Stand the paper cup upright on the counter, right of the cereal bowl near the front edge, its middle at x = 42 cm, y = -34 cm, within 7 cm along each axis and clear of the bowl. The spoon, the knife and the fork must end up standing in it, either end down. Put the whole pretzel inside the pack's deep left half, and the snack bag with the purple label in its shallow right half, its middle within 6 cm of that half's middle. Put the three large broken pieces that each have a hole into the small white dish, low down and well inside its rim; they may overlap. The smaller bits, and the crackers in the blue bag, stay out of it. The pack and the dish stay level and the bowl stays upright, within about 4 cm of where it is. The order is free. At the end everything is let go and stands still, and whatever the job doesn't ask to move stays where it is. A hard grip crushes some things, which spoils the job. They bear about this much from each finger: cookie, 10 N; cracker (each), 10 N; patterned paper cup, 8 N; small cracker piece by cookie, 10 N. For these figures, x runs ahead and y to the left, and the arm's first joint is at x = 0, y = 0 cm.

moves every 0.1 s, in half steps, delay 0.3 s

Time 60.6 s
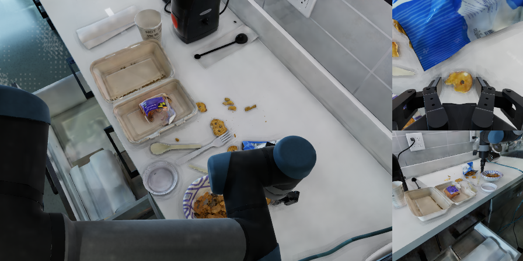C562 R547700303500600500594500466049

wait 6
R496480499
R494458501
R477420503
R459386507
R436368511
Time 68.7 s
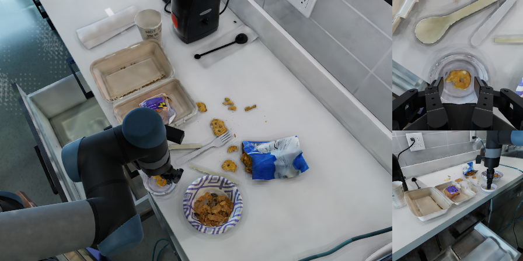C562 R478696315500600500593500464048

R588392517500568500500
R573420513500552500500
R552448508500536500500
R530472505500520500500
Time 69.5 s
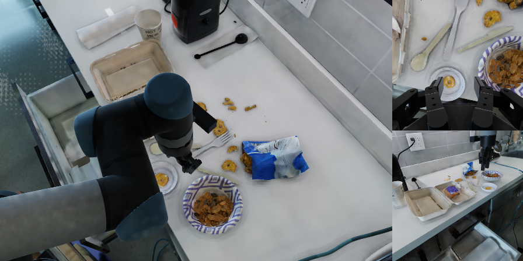C562 R491674318500600500572500430048

hold
R519510505500502500500
R570530517500506500500
R636562532500512500500
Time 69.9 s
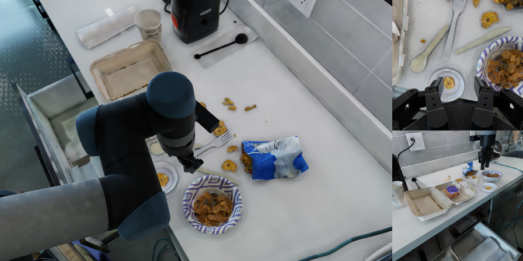C562 R492674318500600500571500429048

R691598543500516500500
R713624545500518500500
R669604534500516500500
R634592524500512500500
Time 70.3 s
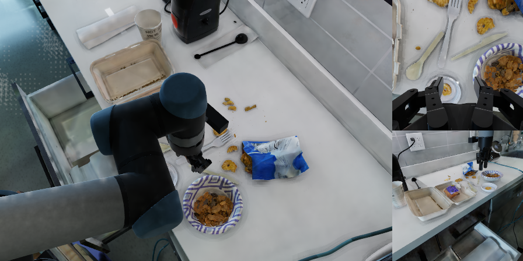C562 R497676319500600500569500428048

R583560514500508498500
R550536508
R526520504
R514510503
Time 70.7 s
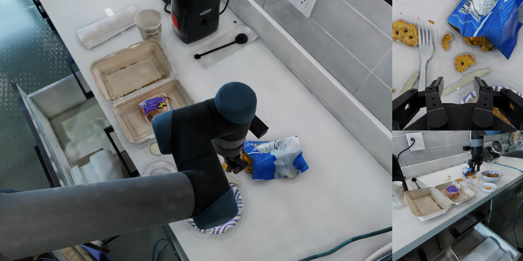C562 R521690324499600500564501423048

R505504503
hold
hold
hold
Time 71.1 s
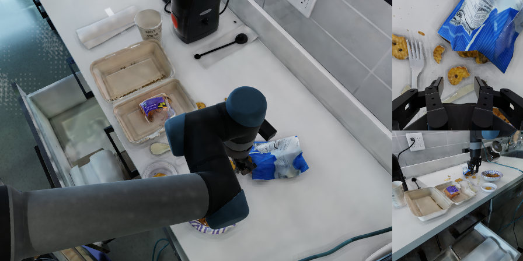C562 R526693325500600500562500422048

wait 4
R498512500
R498540500500498502500
R498554500
R498550500
R498540500
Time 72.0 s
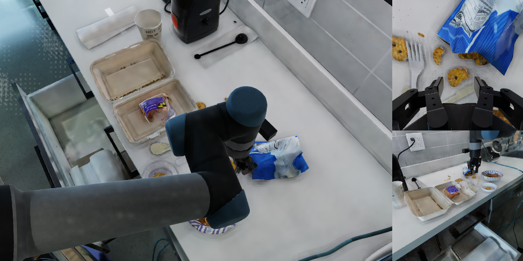C562 R526694325500600500562500422048

R498526500
R498516500
R498512500
R496510499
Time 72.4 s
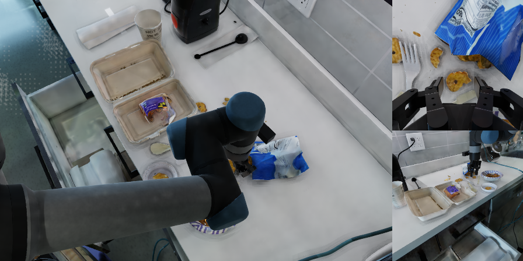C562 R526698325500600500563500422048

R496508499
R498506500
hold
hold
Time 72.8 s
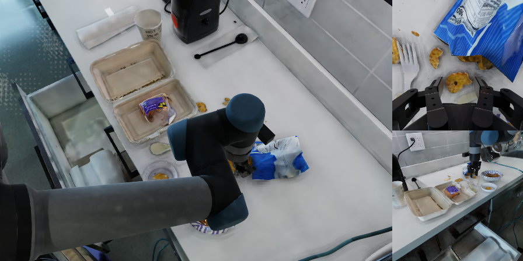C562 R526700325500600500563500422048

hold
hold
hold
R500498500500500498491
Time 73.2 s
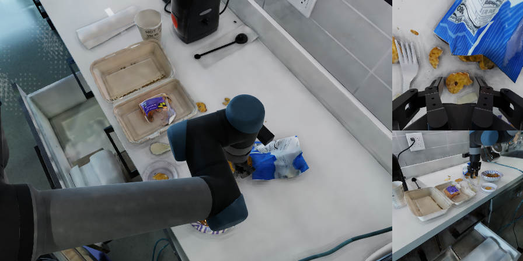C562 R526701325499600500563500422048

R500498500500500498491
R500498500500500498491
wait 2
R499496498
R499496498
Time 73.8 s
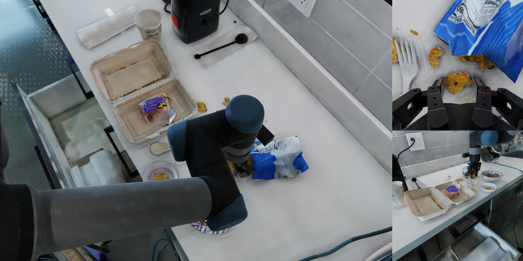C562 R526701325500600500563500422041

R499496498
R500496498
R500496498
R500496498
hold
R500484500
R500470500
R500444500
R502420500
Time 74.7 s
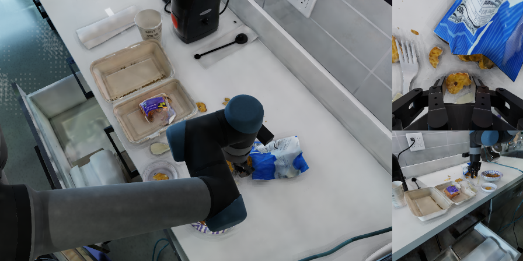C562 R526700325500600500563500423039

R504402501
R504392501
R504414501
R504438501
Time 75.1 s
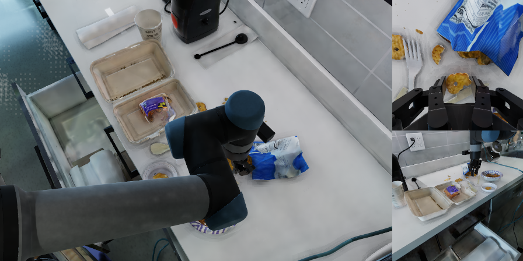C562 R525696325500600500563500422039

R504462501
R506480501
R506488501
R506492501
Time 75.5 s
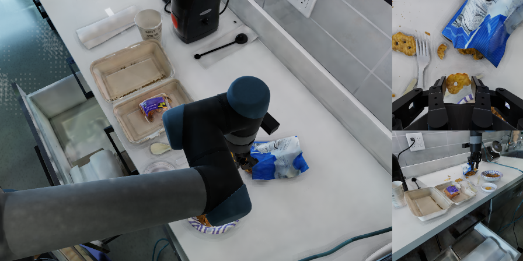C562 R525685325500600500563500422039

R506496501
R504498501
hold
hold
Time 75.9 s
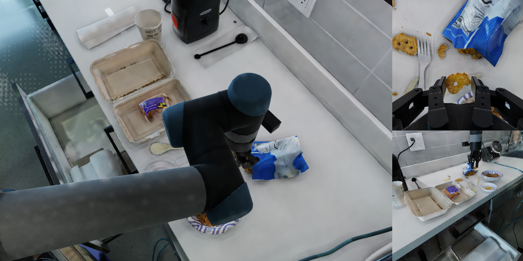C562 R526683325500600500563500422039

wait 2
R486502499
R452504495
R401510485
R345518476
R299528465
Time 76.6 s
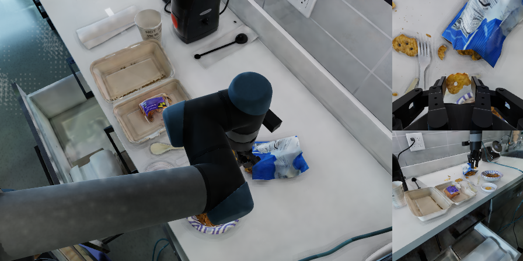C562 R526682325500600500563500422039

R270540456
R263548450
R281552452
R324546460
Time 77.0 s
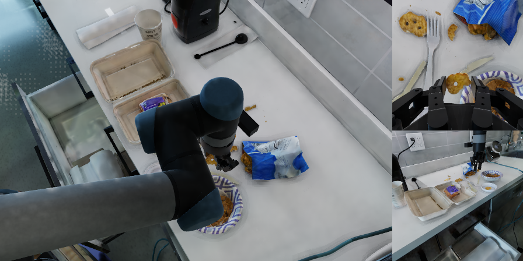C562 R511684322500600500563500422039

R381534472
R426522482
R459514490
R479508495
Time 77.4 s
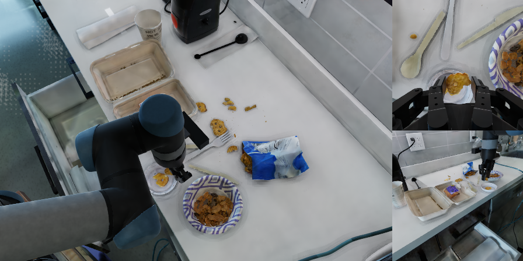C562 R487688317501600500563500422039

R486506499
R490504500
R494504501
R496502501
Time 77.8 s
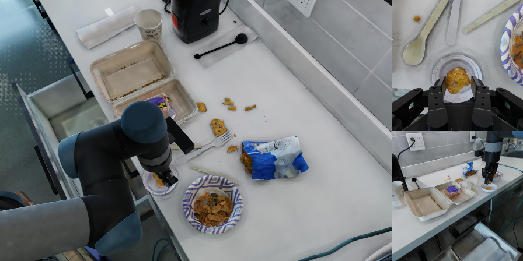C562 R479691315501600501563500422039

hold
hold
hold
hold
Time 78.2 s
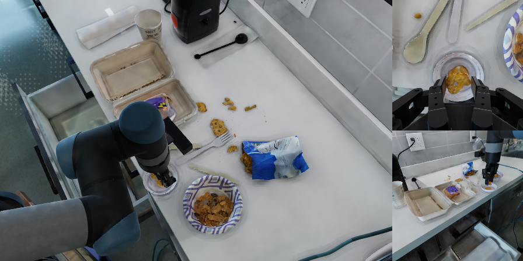C562 R478691315500600500563500422039

hold
R502514499
R504540499
R502554499
R502550499
R500536498
R500522498
R500514498
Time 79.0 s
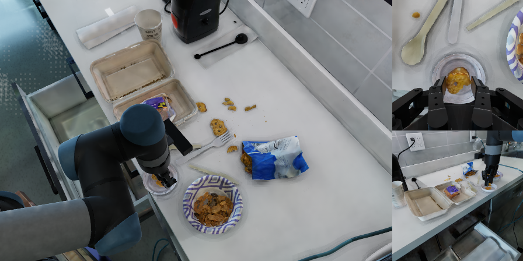C562 R478694315501600501563500422039

R500508498
R500506498
R500504498
hold
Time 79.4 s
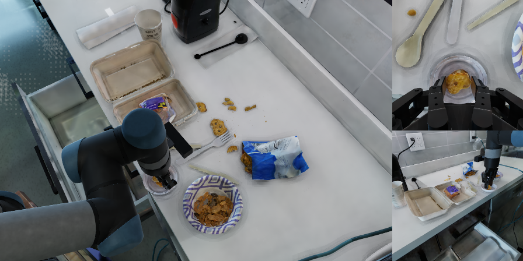C562 R478697315501600501563500422039

hold
hold
hold
hold
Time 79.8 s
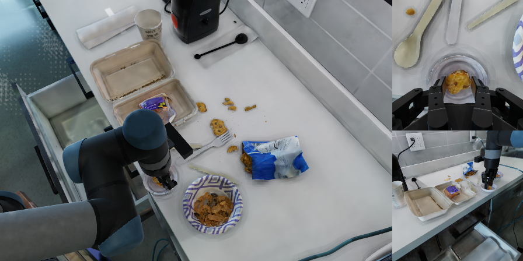C562 R478698315500600500563500422039

R500500500500500500505
R500500500500500500505
R500500500500500500505
R500500500500500500505
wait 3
